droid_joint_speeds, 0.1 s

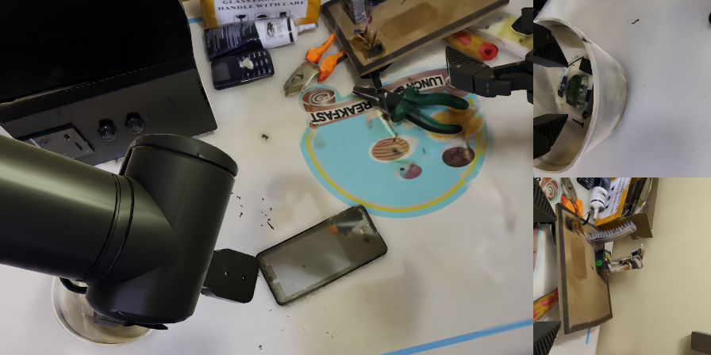R joints 4 -15 -21 -138 11 75 48, 480 -354 146, 77 19 -60, 24 -97 0, 108. L joints 65 170 50 -128 73 73 -12, 309 156 59, 19 36 -91, -89 45 0, 57. Camera 145 4 783, 32 -8 -94, -25 -97 0

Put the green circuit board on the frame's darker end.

[0.00, 0.00, 0.00, 0.00, 0.00, 0.00, 0.00, 0.00, 0.03, -0.01, -0.05, 0.01, -0.02, -0.02, 0.01, 0.47]
